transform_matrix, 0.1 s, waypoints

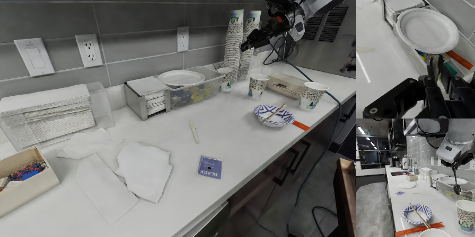R 581 -302 257, 70 41 -58, 57 -81 13, 17. Camera 395 498 405, 45 -70 -55, -84 -54 0
matrix: 0.421 0.573 0.703 0.581 0.424 -0.810 0.406 -0.302 0.802 0.127 -0.583 0.257; gripper: 0.017

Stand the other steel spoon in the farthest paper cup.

matrix: 0.317 0.529 0.788 0.609 0.291 -0.844 0.450 -0.341 0.903 0.086 -0.421 0.292; gripper: 0.000
